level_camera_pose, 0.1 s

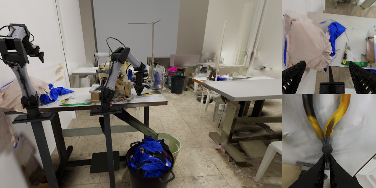R -21 441 1214, -3 100 -3, 40 -2 -91, 11. L -772 137 1083, -10 86 50, 98 -1 21, 94. Camera 466, 0 34 94, 100 0 0
R495610554497600497540498409011 L307534521490586550598499521094

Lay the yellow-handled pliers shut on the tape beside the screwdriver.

R495601554499600500540500409001
